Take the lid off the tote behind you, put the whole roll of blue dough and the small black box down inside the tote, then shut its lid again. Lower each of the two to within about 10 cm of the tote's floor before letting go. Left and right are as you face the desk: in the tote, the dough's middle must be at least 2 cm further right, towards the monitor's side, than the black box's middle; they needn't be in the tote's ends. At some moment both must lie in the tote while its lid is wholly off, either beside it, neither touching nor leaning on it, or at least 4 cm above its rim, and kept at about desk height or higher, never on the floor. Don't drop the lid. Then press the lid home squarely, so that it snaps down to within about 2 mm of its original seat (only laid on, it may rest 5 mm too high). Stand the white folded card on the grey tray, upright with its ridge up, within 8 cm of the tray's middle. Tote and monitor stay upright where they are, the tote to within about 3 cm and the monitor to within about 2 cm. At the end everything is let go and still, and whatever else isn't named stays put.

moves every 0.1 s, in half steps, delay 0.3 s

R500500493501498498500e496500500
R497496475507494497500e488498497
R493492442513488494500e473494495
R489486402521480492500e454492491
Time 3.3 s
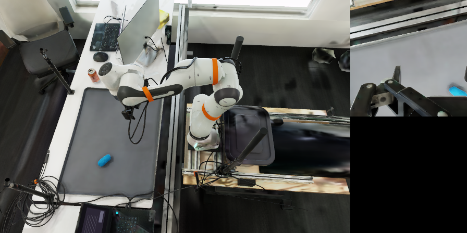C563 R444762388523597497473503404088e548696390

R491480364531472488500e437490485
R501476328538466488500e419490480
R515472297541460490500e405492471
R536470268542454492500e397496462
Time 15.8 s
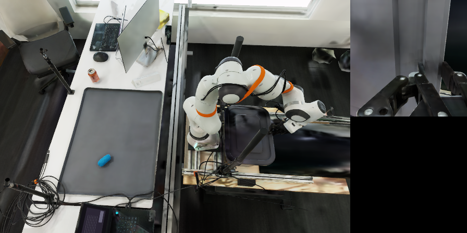C563 R639814381466594502594534494029e555698394

R492396498
R492398498
R493424496
R493450496
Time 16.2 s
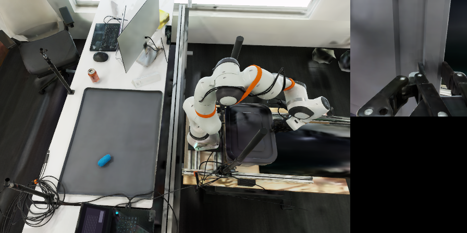C563 R639805381466594502594534493029e551697391

R493470496
R493482496
R493484496
R496484495
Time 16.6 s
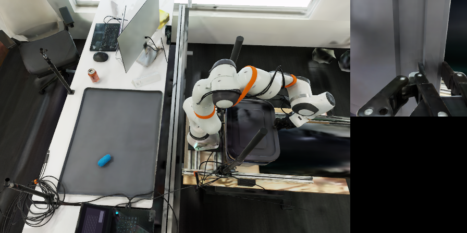C563 R639796381467594503594533493029e547696388

R498488496
R499492497
R500496500
hold
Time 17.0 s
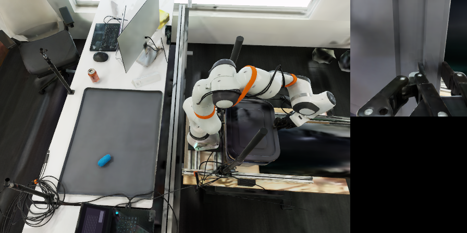C563 R638795381466594502594535493029e547696388

hold
hold
hold
R526502499503512499490
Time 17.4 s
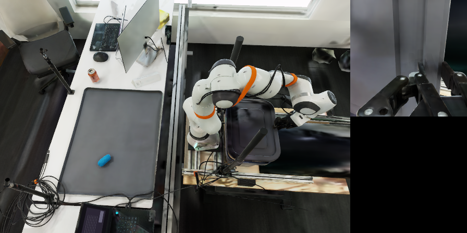C563 R638794381465594502594535493029e547696388

R550502498505522499490
R579502496508534498490
R601506491509540501490
R600512488505536503490
R607514485504536505490
R611516485503536507490
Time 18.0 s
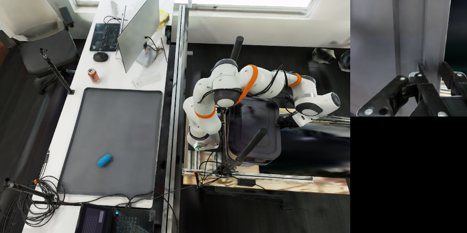C563 R643793382468594509593533485029e551697390

R607514485504536505490
R610512480504536505490
R613512479504538505490
R608510479504536505490
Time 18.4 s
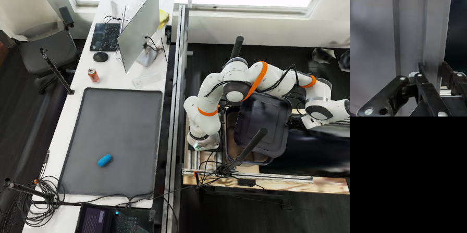C563 R656792382470593519589535470029e564701397

R611512478503538507490
R615514476503538507490
R608516476504536505490
R608520467502538504490
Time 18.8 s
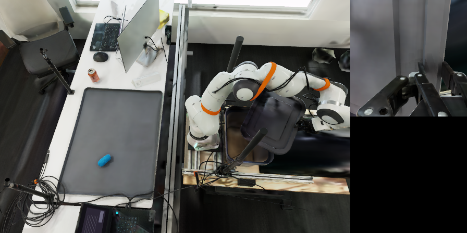C563 R669792381473592527581537455029e577709400

R609522462504540505490
R596518464503536502490
R598524456503538502490
R599528452503542502490
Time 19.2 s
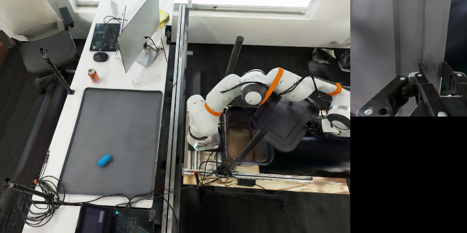C563 R683793379476591534570540441029e589718398

R584524457503536502490
R580534448503538502490
R579540442503542502490
R568536450504536500490
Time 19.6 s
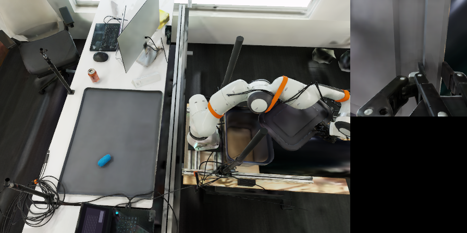C563 R694795375482590539557542429029e597728392

R562546444504538500490
R559554437504542500490
R553548446503538499490
R548560440501538498490
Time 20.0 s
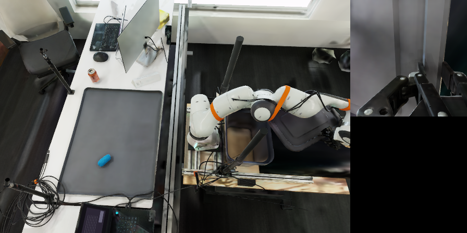C563 R703800368487590542542543421029e603737385

R540570438498538496490
R536578435498540496490
R521586438498538496490
R507590441498534496490
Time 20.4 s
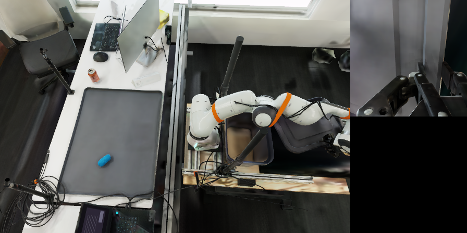C563 R706807362491589544527545415029e605742380

R497592442495532497490
R496570456496526495490
R491570460496524495490
R486574461494524494490
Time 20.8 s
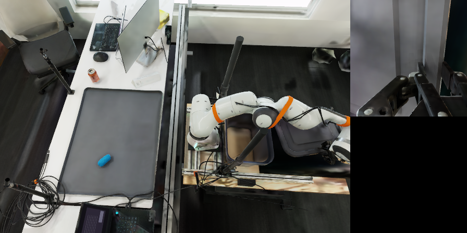C563 R707819355495591542514543411029e606745380

R481584458493524496490
R482568464494520494490
R481570465494518494490
R479574464494518494490
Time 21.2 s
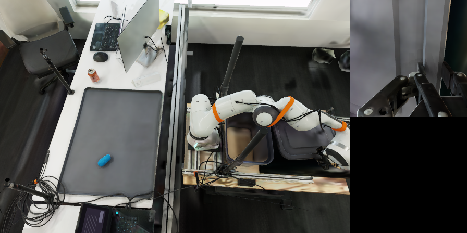C563 R705830351497592540506540409029e606744382

R476584462492516493490
R481570465495514492490
R483576466495510492490
R486574468495510492490
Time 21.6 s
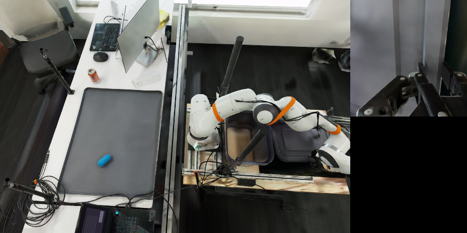C563 R701840349497593538499538407029e607745385

R489572468493508491490
R490568471495508490490
R493560473496506491490
R497542475496506491490
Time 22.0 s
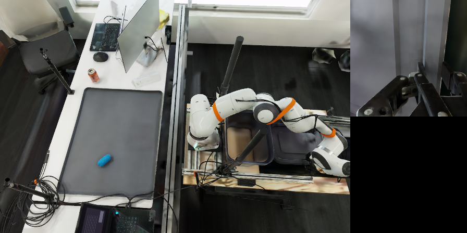C563 R697850347497593536495536407029e607746387

R501536475496506491490
R503530476497504489490
R503530476497504489490
R503532476499504490490
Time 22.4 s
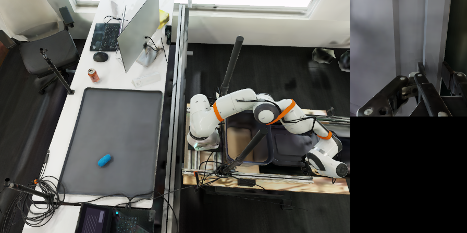C563 R695858347497594535494535406029e608748388

R501532475499506490490
R501534475498506492490
R502530473496504491490
R503526472496504491490
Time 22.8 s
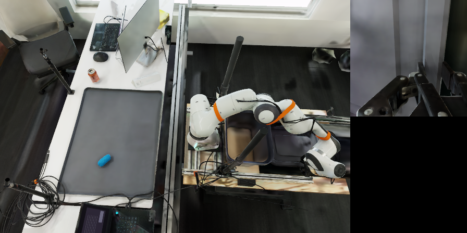C563 R695860347498594535494535407029e608749388

R503524472496504491490
R503522472496506491490
R503520472496506491490
R503520472496506491490
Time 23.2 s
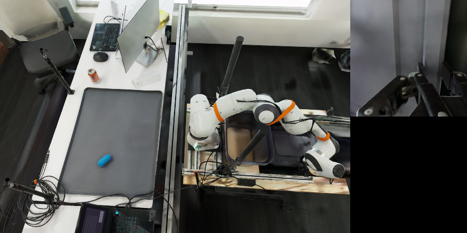C563 R695862347498593536494535407029e609750388

R501516475497504493490
R501510479
R504506486
R504502493
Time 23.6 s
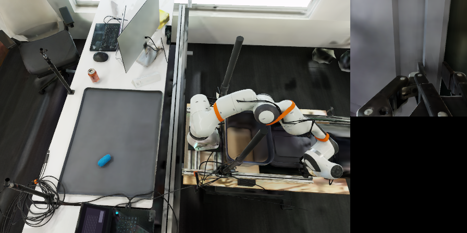C563 R695863346500594535494535406029e609750388

R505500499
hold
hold
hold
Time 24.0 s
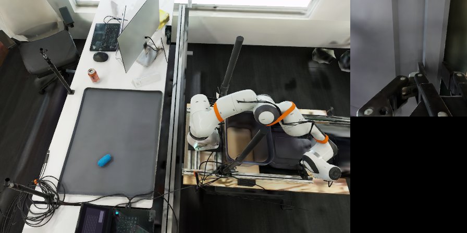C563 R695865343502594534493534406029e609750387

hold
R502498501500500500540
R502498501500500500540
R502498501500500500540
R501500503500500500537
R499500502500500500528
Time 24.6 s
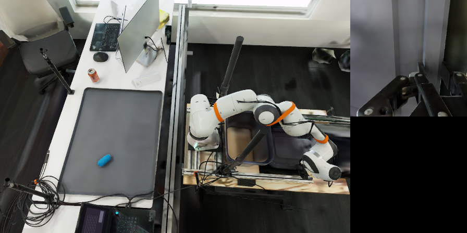C563 R695865343502594534494534406033e609750387

R499500502502500501520
R499500502502500501511
hold
hold
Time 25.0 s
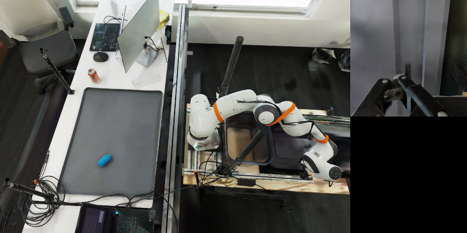C563 R695864343503594534494534406067e609750387

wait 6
R498474492
R497448482
R496426472
R492408467
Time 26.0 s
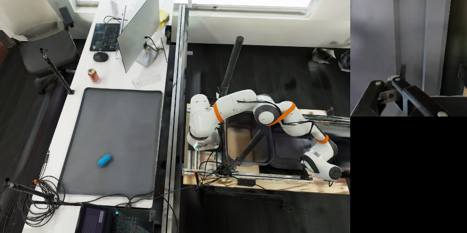C563 R695864344503594534494534406074e609750387

R489424475
R487448487
R486472496
R484488500497500505500
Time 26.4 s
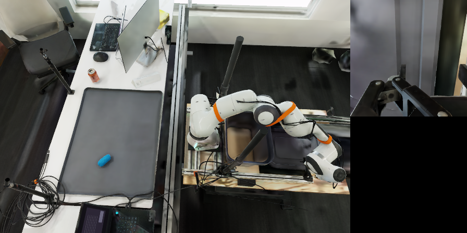C563 R697856340504594535495535407074e608748385

R484494500497500505500
R486494501497500505500
R487492502
R491492504
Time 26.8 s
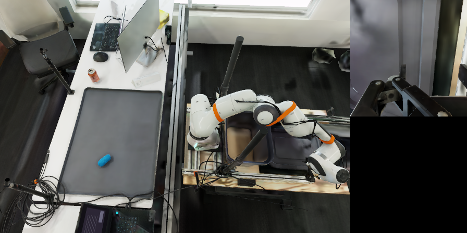C563 R697852339504593536495536407074e607746385

R493492503
R493494503
R495498501
R496500500
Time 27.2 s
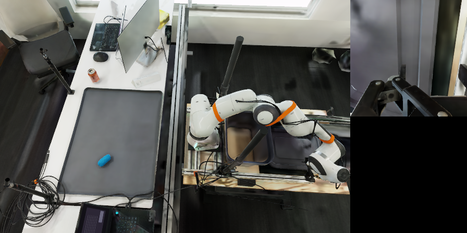C563 R696852339502594534494535406074e607746385

hold
hold
hold
hold
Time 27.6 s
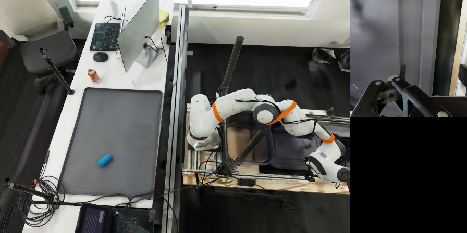C563 R695851339502594535494535406074e607745385

hold
R492498490497502501500e497494501
R466490468492504505500e490476501
R424478436487508511500e478452498
R378464408482512515500e461424495
R335452394480514518500e441398493
R297448399480514521500e424380492
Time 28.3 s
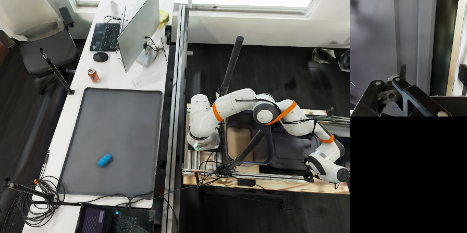C563 R692851336500594533493533406074e606743385

R271450419484512523500e407370488
R260460445487510522500e393370487
R263470475490504520500e386376488
R283482501494500517500e383388488
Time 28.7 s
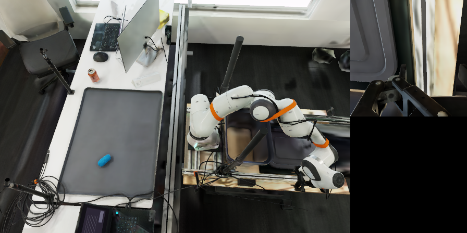C563 R666845319488597522484520403074e599732384

R314490519497496512500e388404489
R359496525499494506500e403424491
R411498521e425446493
R459496510e452468495
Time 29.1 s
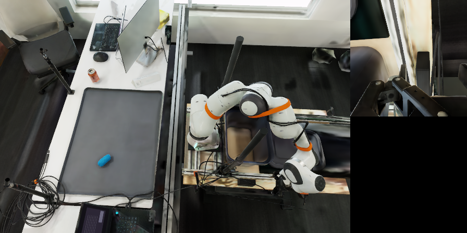C563 R629841312473595517480512403074e586716382

R490496501496498495500
R507496492493500496500
R513498487493500496500
R515500483492500498500
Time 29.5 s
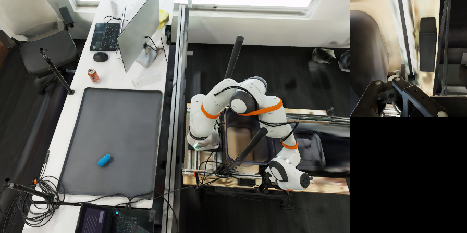C563 R613841316470593519482514403074e576708381

R513500482492500498500
R511500486494500499500
R508500491
R506500494
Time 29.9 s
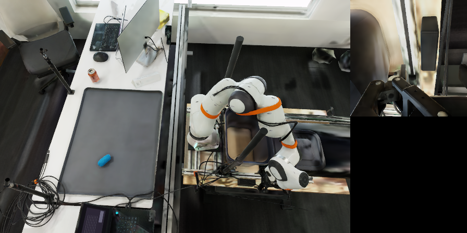C563 R613841316470594518483513402074e575707382

R503500495
R502500497
hold
hold
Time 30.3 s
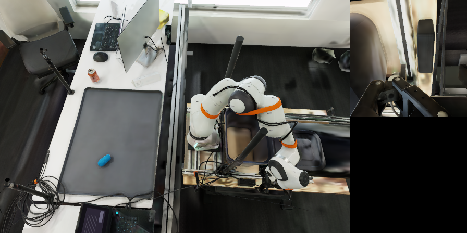C563 R614841315471594516483511402074e575707382

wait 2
R492528502
R483556506501500498500
R479566508
R474578512
R476578513502500497500
R478572513
R481562512
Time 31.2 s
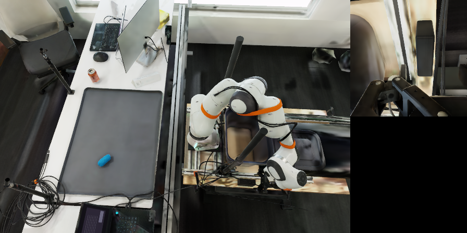C563 R613845315471595515482510402074e577709382

R485552510
R489538507
R490534505
R491530507503498495500
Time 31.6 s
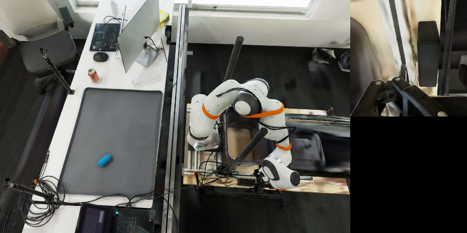C563 R610854317471595514482509402074e580711381

R491530507503498495500
R490532508
R490532508
R490530508
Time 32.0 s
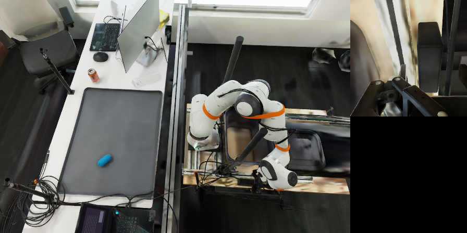C563 R609857317471595514482509402074e582713381

R491524507
R492520505
R495516504
R495514504
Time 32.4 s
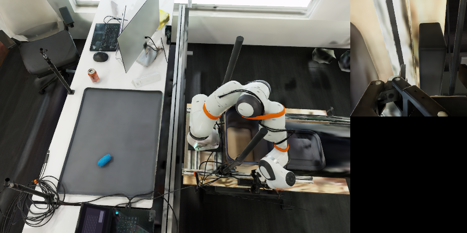C563 R608860318471595514482509402074e583714381

R497512505
R497512505
R495512504
R496508502
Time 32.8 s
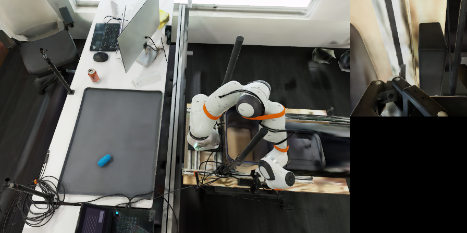C563 R608861318471595514483509402074e584714380

R497504501
hold
hold
hold
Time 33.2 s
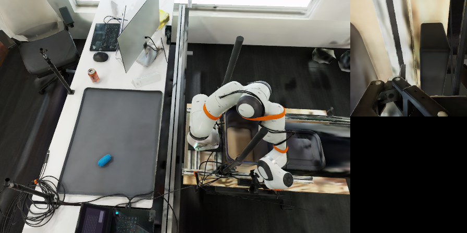C563 R607862318473595515483511402074e584714380

R502498501498502499460
R502498501498502499460
R502498501500500500460
R501498503500500500460
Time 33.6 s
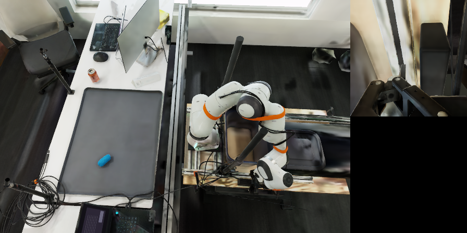C563 R607862318473595515483511402073e584714380

R501498503500500500460
R501498503500500500460
R499498502500500500466
R499498502500500500474
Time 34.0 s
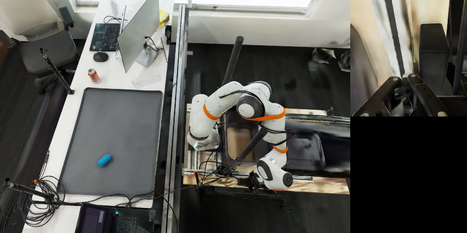C563 R607862318473595515483511402039e584714380

R499498502500500500474
R499498502500500500474
hold
hold
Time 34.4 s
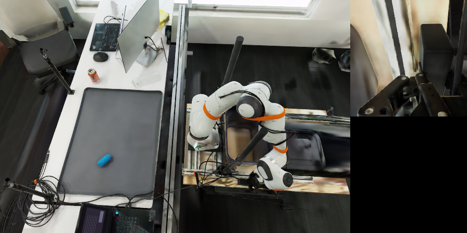C563 R607862318473595515483511402027e583714380

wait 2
R506474490
R513448478498498499490
R529406466496488495490
R545368459492480493490
R557342471490470489490
R562330486489464487490
R558332504488458488490
R552338517488456488490
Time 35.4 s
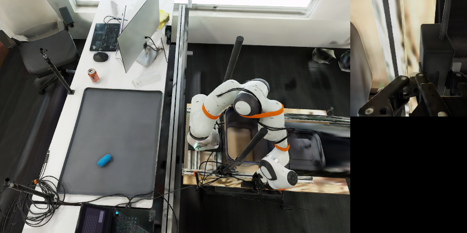C563 R611853313475596508491506401027e578710381

R544342528489454491490
R536346538490454494490
R516390531493468496490
R501430517498484496490
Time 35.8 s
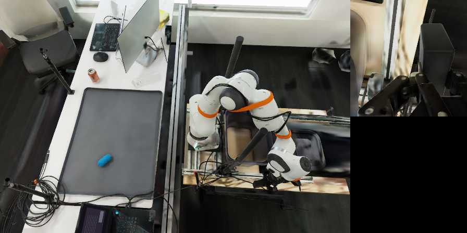C563 R622830312480598495515498401027e562701383

R488466504
R484484495
R486490492499502506490
R489490487497504505490
